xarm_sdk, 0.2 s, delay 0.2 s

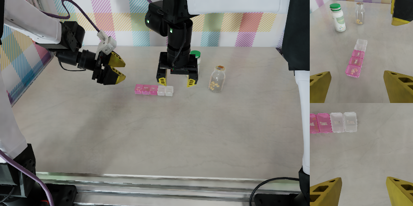R 316 -32 121, 13 -2 -99, -8 -100 1, 59. L 386 148 114, 16 -89 -43, -98 -18 1, 72. Camera -150 5 479, 72 5 -69, 5 -100 -1
right.set_servo_cartesian([315.6, -32.2, 120.6, 179.1, -7.4, -4.3])
right.set_gripper_position(536)
left.set_servo_cartesian([386.1, 147.6, 114.4, 178.9, -64.6, -78.7])
left.set_gripper_position(661)

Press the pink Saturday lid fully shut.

finish()
